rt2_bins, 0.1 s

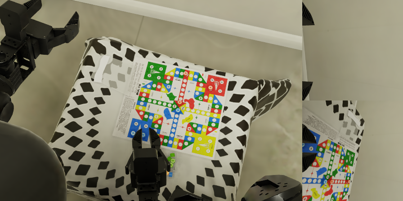R 347 -53 47, 84 27 -47, 31 -95 1, 17. L 578 218 184, 95 -14 -27, -15 -99 0, 94. Camera 95 -131 967, 35 9 -93, 25 -97 0

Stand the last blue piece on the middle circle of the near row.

0 126 125 129 125 135 115 208 128 128 128 128 128 128 0
